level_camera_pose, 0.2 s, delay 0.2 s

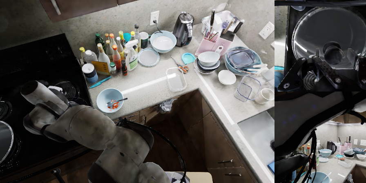R -429 882 299, 0 100 0, -82 0 -57, 61. Camera 1211, 0 89 46, 100 0 0
R393721325500600500418500443061

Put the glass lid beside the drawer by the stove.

R393720325
